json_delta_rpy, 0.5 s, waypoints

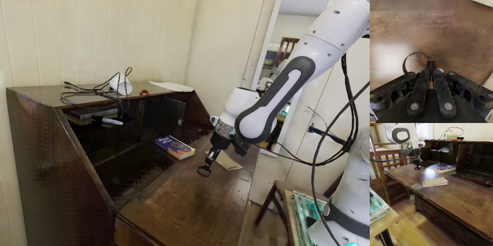R 446 -65 38, 20 -2 -98, -7 -100 0, 4. Camera 341 583 428, 32 -89 -32, -91 -39 17

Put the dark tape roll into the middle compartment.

{"arm": {"position": {"x": 177.1, "y": -80.5, "z": 32.9}, "rotation": {"roll": -1.6, "pitch": -13.7, "yaw": -8.2}, "grip": 0.00}}
